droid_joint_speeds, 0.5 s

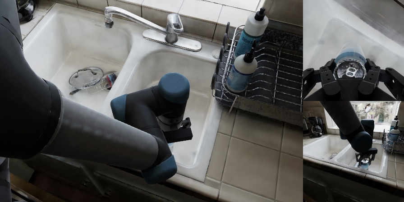R joints -230 -64 124 -150 -90 100, 411 -278 -30, -1 1 -100, -50 87 1, 60. Camera 65 -348 758, 49 18 -85, 34 -94 0

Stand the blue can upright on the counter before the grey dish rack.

[0.01, -0.20, -0.08, 0.27, 0.00, 0.01, 0.29]
